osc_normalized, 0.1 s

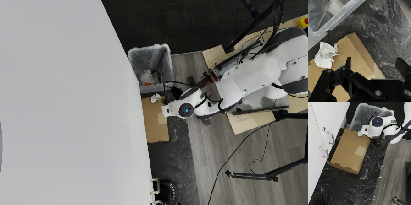R 521 -43 327, 7 -17 -98, -63 75 -17, 88. Camera 647 -19 1367, -3 -8 -100, -94 35 0

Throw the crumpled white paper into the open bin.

[0.045, -0.056, 0.024, 0.023, 0.013, -0.024, -1.00]
